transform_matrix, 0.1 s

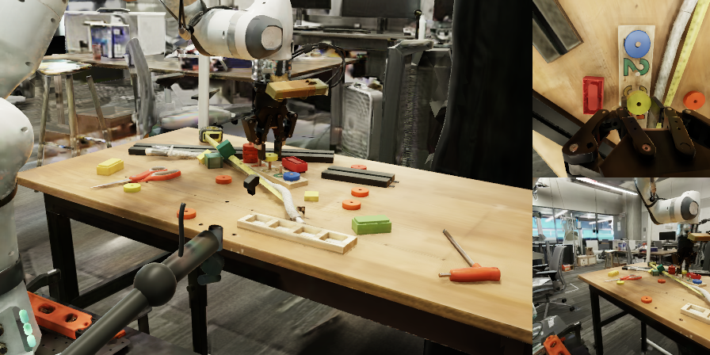R 699 -25 52, 0 0 -100, -93 36 0, 36. Camera -446 -809 437, 78 54 -30, 57 -82 0
matrix: -0.358 -0.934 -0.001 0.699 -0.934 0.358 0.001 -0.025 0.000 0.001 -1.000 0.052; gripper: 0.036

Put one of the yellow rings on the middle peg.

matrix: -0.357 -0.934 -0.001 0.698 -0.934 0.357 0.000 -0.025 0.001 0.001 -1.000 0.039; gripper: 0.012
